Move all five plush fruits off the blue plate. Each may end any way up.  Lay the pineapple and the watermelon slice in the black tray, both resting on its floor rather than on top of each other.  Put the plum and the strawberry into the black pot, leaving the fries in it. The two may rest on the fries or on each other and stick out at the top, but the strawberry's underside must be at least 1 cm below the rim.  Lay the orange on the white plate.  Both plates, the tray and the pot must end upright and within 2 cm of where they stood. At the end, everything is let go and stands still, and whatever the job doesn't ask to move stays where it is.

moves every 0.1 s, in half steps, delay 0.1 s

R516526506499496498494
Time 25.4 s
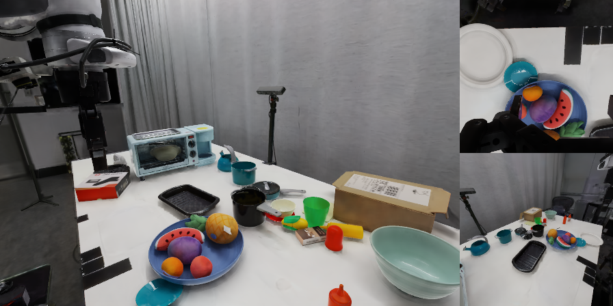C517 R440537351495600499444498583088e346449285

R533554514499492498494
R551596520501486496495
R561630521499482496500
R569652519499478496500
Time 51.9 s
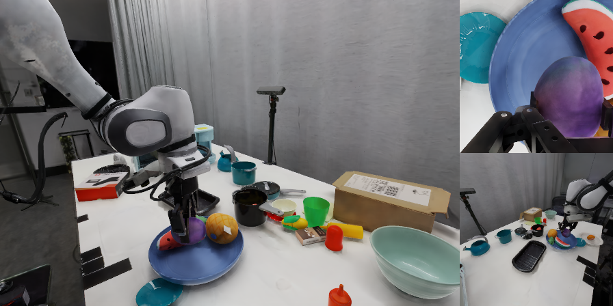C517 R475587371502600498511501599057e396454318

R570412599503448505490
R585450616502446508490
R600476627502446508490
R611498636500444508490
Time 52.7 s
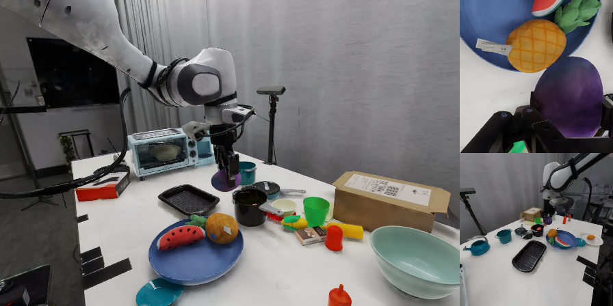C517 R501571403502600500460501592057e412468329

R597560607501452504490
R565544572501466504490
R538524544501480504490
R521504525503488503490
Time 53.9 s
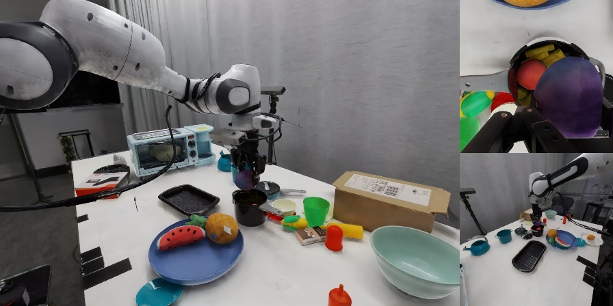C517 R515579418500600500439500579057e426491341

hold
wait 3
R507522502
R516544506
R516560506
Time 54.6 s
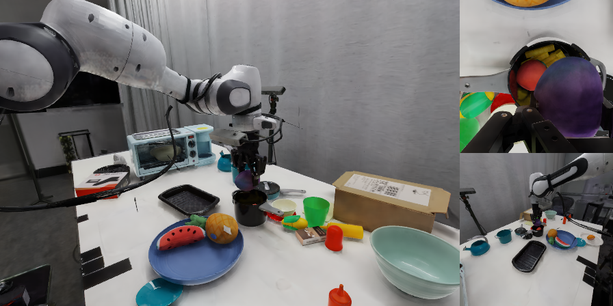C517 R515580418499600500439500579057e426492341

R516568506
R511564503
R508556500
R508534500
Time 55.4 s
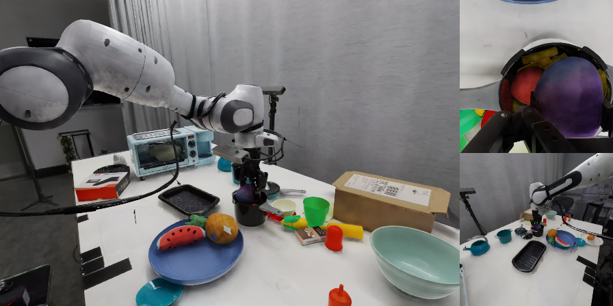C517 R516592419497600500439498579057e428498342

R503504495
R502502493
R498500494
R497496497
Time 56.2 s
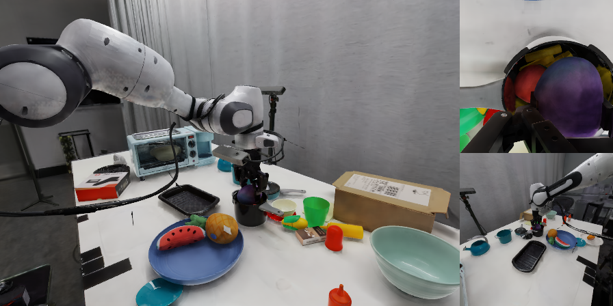C517 R517592418499600500439500579057e428497342

hold
hold
R500502500500500500516
R500500500500500500516
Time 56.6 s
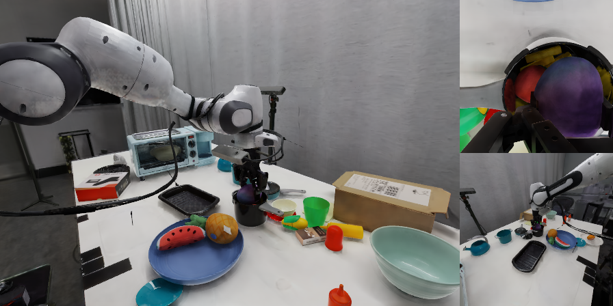C517 R516592418499600500439500579057e428496342

R501500502500500500516
R501500502500500500511
hold
hold
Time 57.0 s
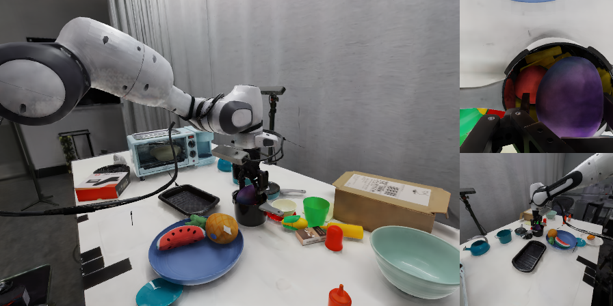C517 R516592418499600500439500579073e428496342

hold
hold
R497468497
R492434494
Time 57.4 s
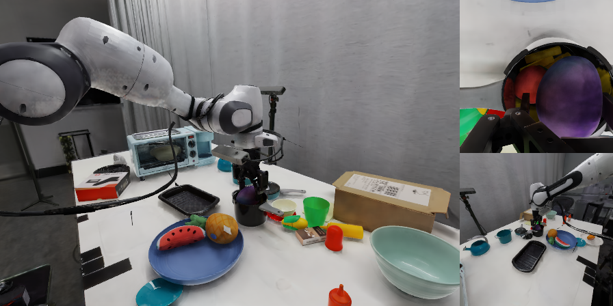C517 R516592418499600500439500579073e427496342

R460408473500506500500
R423396450499510502500
R383424425499522504500
R356456408499532504500
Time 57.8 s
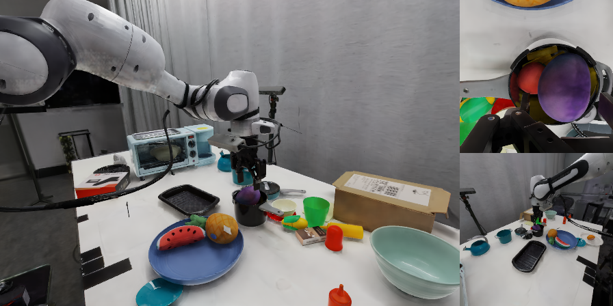C517 R514581416501600500440501580073e424487339

R339492398501540504500
R325520387502544506500
R313542380502544506500
R311550378502546506500
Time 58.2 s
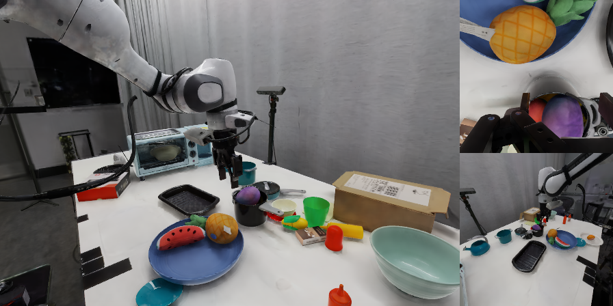C517 R496576406502600499454502589073e412468331

R325546387503542503500
R341536399504540501500
R389516434504528501500
R433502464504518499500
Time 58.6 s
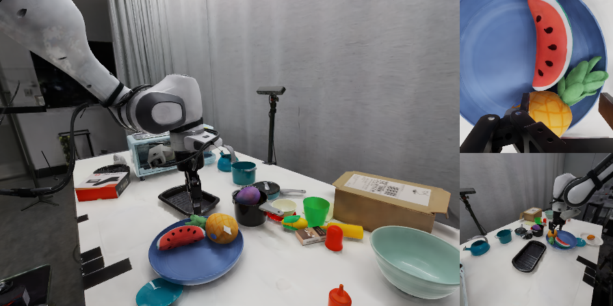C517 R473585389499600498472502596073e399457323

R471490491506510498500
R489490507506508498500
R497492513506506500500
R498494515504506501500
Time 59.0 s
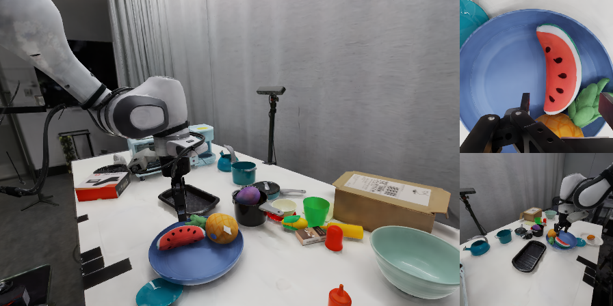C517 R467585385500600498476502597073e394454320

R497496513
R499496511
R500496506
R503498503
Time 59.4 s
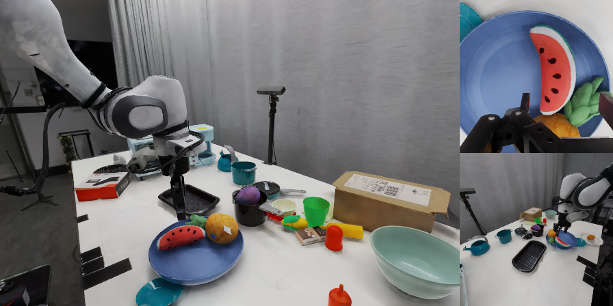C517 R467585386500600499478500598073e394453320

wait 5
R501526504500494500500
R498554507500488500500
R493586506500480500500
R490612501500476500500
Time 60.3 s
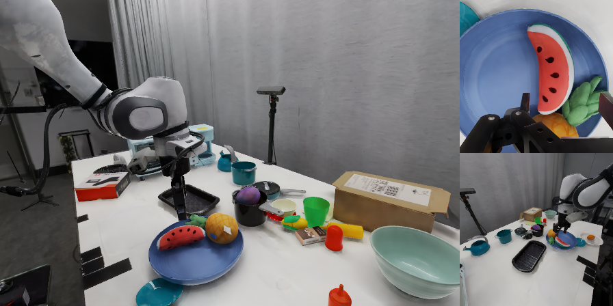C517 R467587387500600500477500597073e395454321

R491608496498480501500
R497594495498486501500
R498574492498490499500
R497560488498490499500
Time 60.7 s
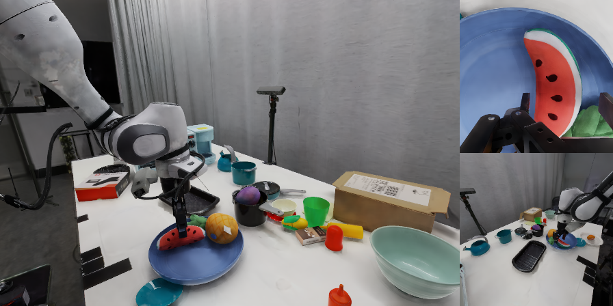C517 R465601387499600501471499596073e401459325

R497542490497492497500
R498526492497492497500
R498516492499492496500
R500510494499494498500
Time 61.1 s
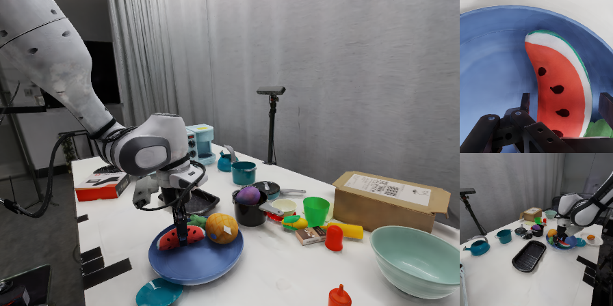C517 R465606387499600501470499595073e404461327

R500508492498494499500
R500508492498494499500
R498508492498494499500
R498508494
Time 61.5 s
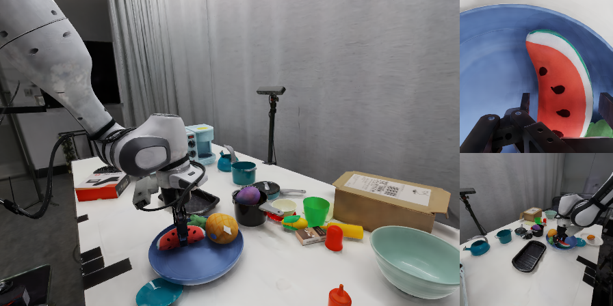C517 R465606387499600500469500595073e404461327

R499506496500498500460
R501504498500498500460
R502502499500500500460
R502500499500500500460
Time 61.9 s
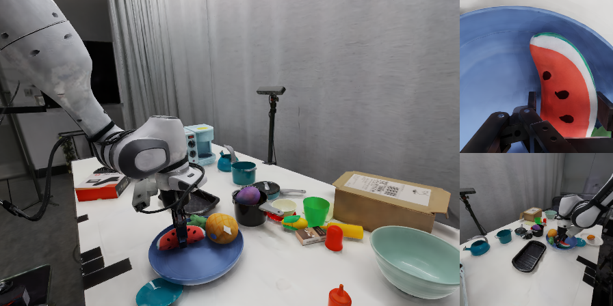C517 R464607386499600500467500595057e404461328

R502500501500500500460
R502500501500500500460
R501500502500500500461
R501500502500500500461
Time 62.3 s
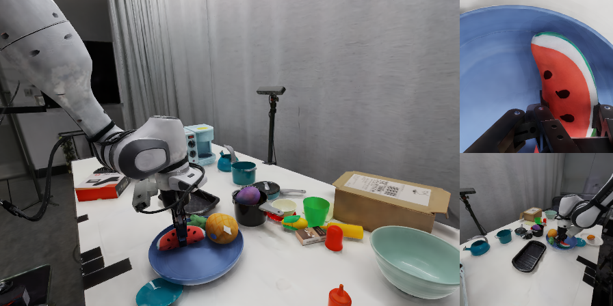C517 R465607386500600500467500594039e404461328

R497468497500500500461
R494438493
R488394509500508500490
R481356524501516502490
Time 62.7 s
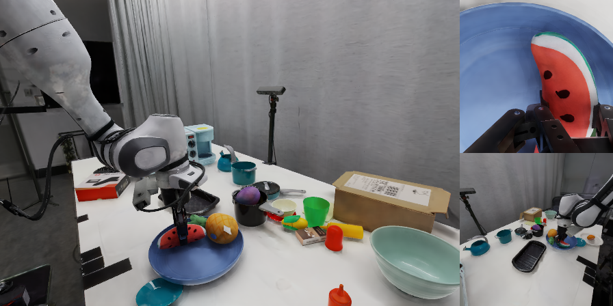C517 R465605386501600500467500594039e403460327

R465358569501542502490
R450374608501566504490
R442420648501582504490
R442462671502588506490
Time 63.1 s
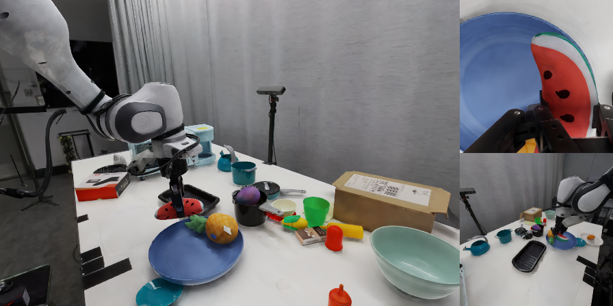C517 R464586395503600500486500599039e395455324

R446494678500590508490
R454514678500592508490
R460528678498592509490
R464534677498594507490
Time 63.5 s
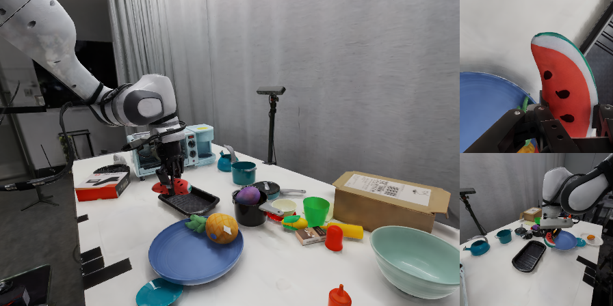C517 R455583420502600501529498596039e395459333

R468538660498586507490
R469542641497578505490
R479530592497554505490
R488518555498534507490
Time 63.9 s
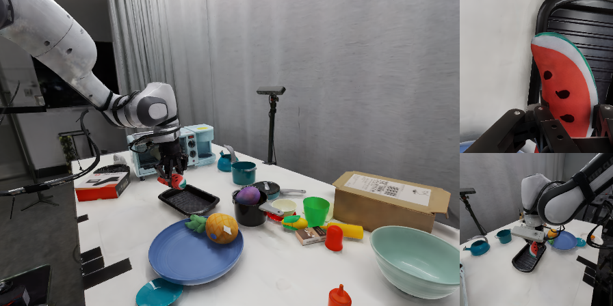C517 R450588441502600501564497577039e397468346

R495504526498518507490
R495496512498512507490
R490492509498510507490
R486492508498508507490
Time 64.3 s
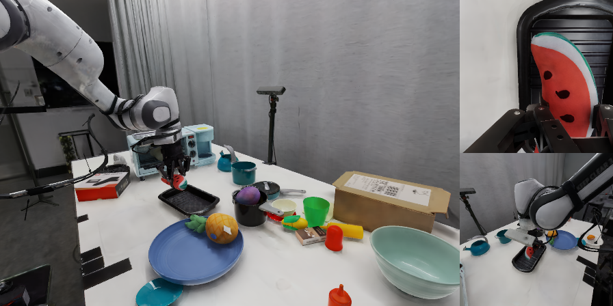C517 R450590445503600501570498571039e398472350

R486496508500506506490
R489500507
R495502503
hold
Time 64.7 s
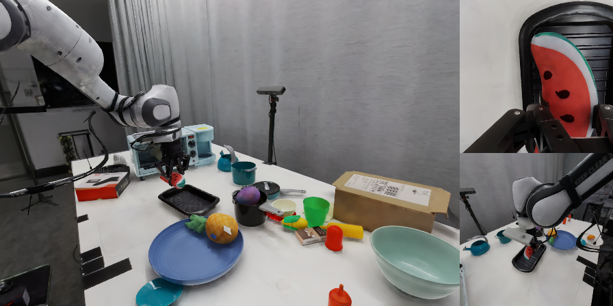C517 R449589447500600500572500569039e398473350

hold
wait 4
R509528502500500500490
R518556504500504500490
R518580506
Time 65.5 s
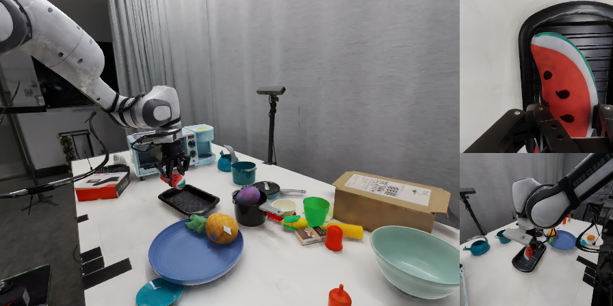C517 R449591446499600500573501569039e398474351

R515594509
R508588506
R501574504
R501544504
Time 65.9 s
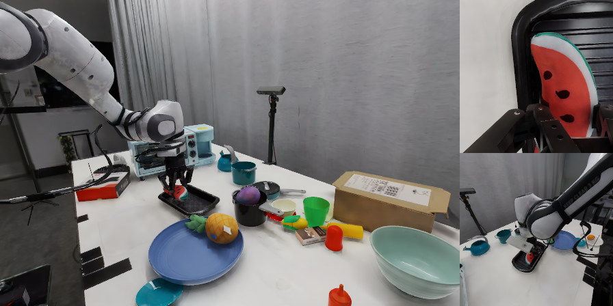C517 R450603445498600498574502568039e401479355

R502520506
R502504508
R502498508
R502498508
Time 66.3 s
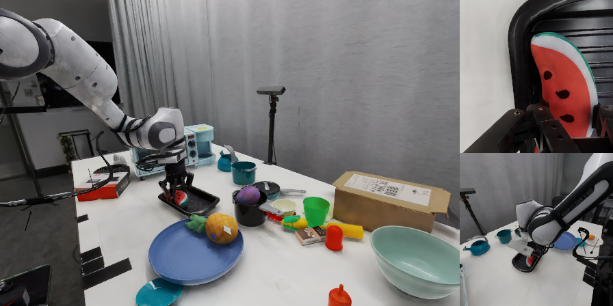C517 R450607445498600499574502568039e401481356

hold
hold
hold
R499502496
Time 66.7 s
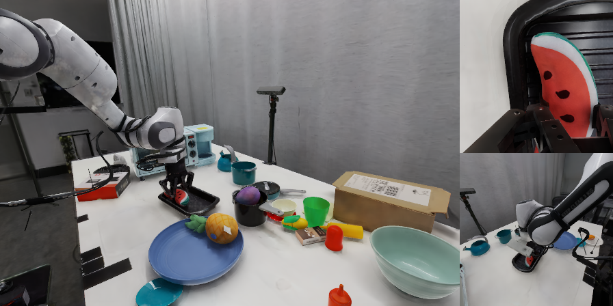C517 R450607447499600500574500567039e401481356

R498502494
R498502494
R498502494
R499500496
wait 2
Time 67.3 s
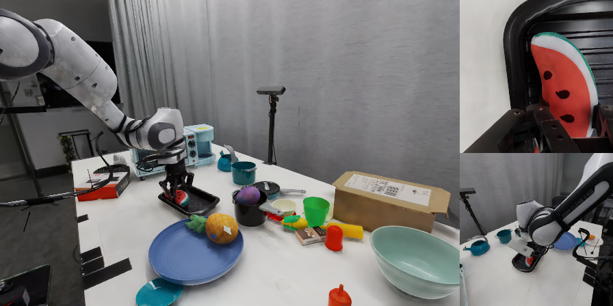C517 R450608446499600500574500567039e401481356

R499496498499498498516
R499496498499498498516
R499496498499498498516
R499496498498500501511
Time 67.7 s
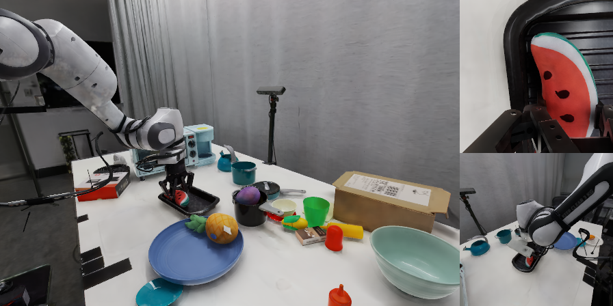C517 R450608446499600500574500567048e401481356

R501496498
R501496496
R501496496
R499498496
R499498496
hold
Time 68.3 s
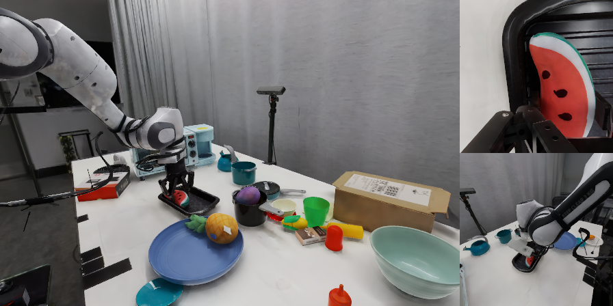C517 R450607446500600500574500567055e401481356

hold
hold
R497468497
R496438493
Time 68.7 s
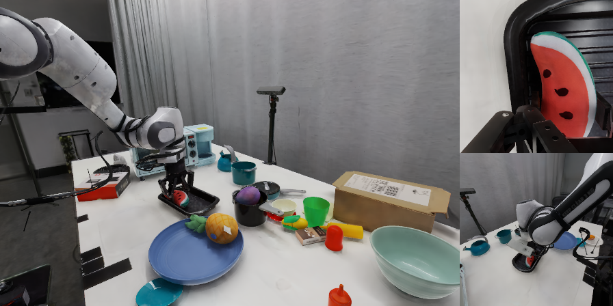C517 R450607446499600500574501567055e401480356

R515402469502496499533
R533378446502494499533
R560390408502486499530
R580410380502480499522
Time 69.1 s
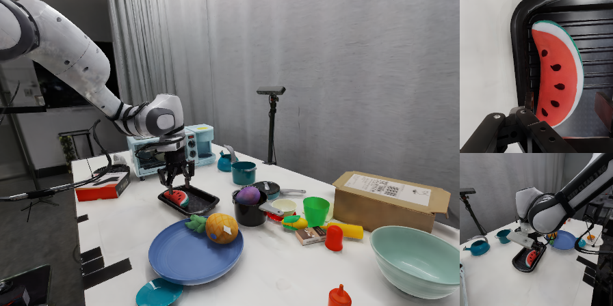C517 R453594443500600499573500568070e400474351

R590440362501476502513
R590460356501474502505
R589470361503472503500
R587474367503472503500
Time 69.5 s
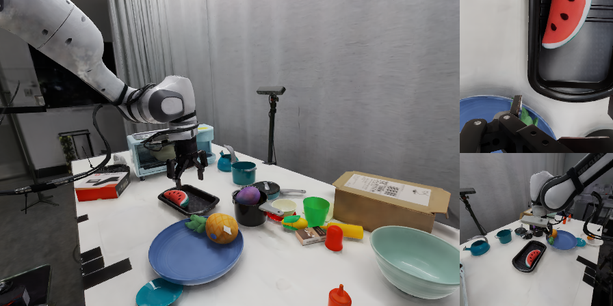C517 R469583423501600498566501575088e401466340

R590480373505472503500
R594486378505472503500
R585502393505474503500
R578516405507476502500
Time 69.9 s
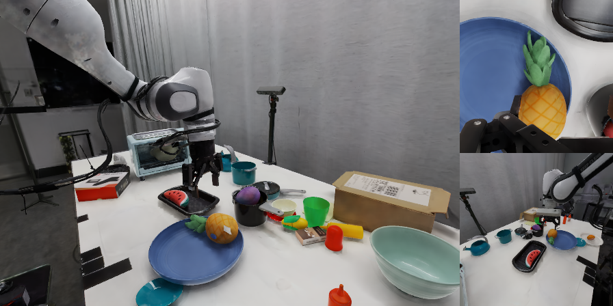C517 R484580401501600497556502583088e403462332

R548518446507482502500
R524514481507488502500
R507510511508492500500
R502508522508496500500
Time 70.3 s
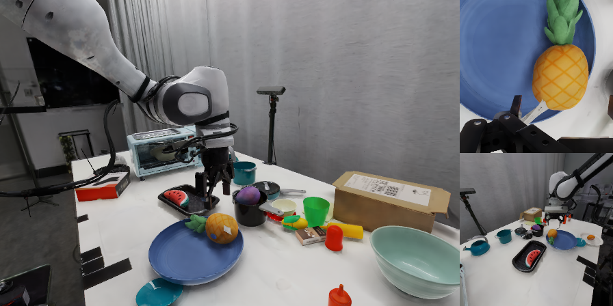C517 R492581389499600496550503586088e406462328

R502508522508496500500
R504508522508496500500
R505508517506498498500
R505508511
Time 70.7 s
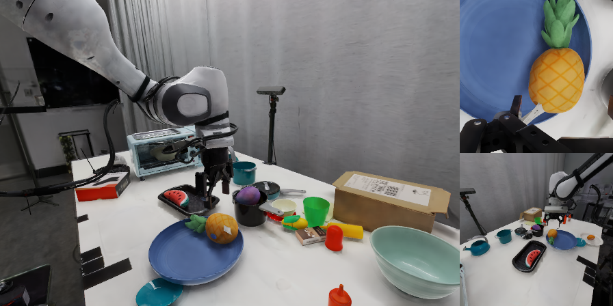C517 R492581391499600499549502587088e406462328

R504508507
R503506503
hold
hold
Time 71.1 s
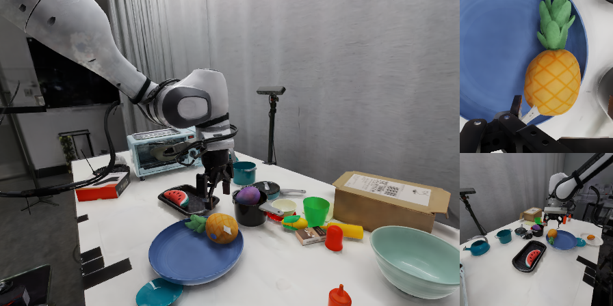C517 R492582392500600500549500587088e406463329

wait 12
R507522494500502500500
R515546488500506500500
R515572488500506500500
R514592490500506500500
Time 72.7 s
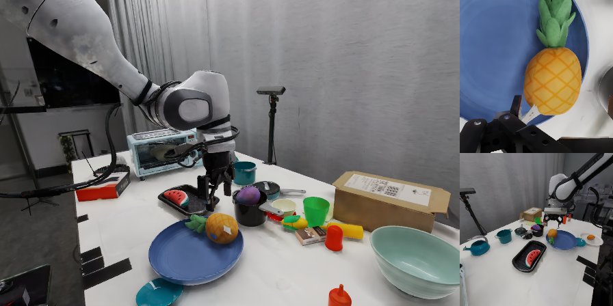C517 R493585391500600500549500587088e407464329

R509588494
R504576499
R499560498
R495550495
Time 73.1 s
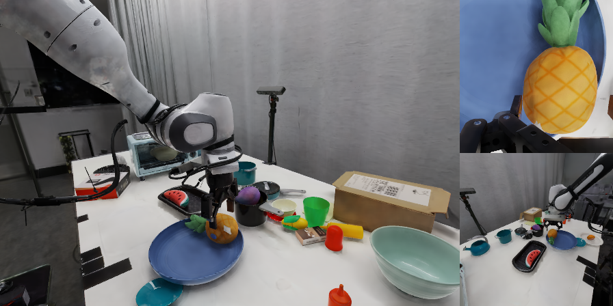C517 R494597390499600500550501586088e412468332

R495532495
R495518495
R495508495
R495504495
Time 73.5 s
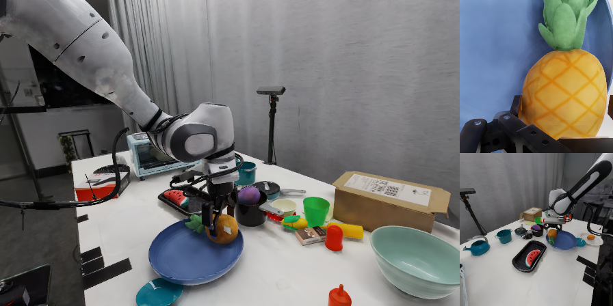C517 R494602390499600500551501586088e414470333

R495502495
R495502495
R497498497
R497496497
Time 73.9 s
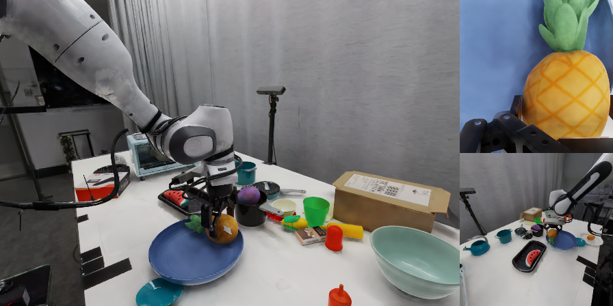C517 R494603390500600500551500586088e414470333

R498496499500500500460
R498496499500500500460
R498496499500500500460
R498498499500500500460
